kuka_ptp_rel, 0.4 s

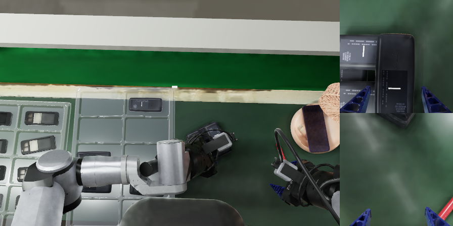R joints 28 -99 12 -125 -97 23 -141, 215 -313 115, 24 44 -87, 88 -48 0, 57. L joints -48 18 -70 -101 -153 -66 -118, 283 -132 61, 26 -46 -85, -88 -48 0, 57. Camera 154 -9 1125, 23 1 -97, 2 -100 0

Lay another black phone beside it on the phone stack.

R: GRIP(57.3)
L: PTP_REL {A1 1.76, A2 10.64, A3 0.50, A4 -12.05, A5 3.38, A6 -0.04, A7 2.36}
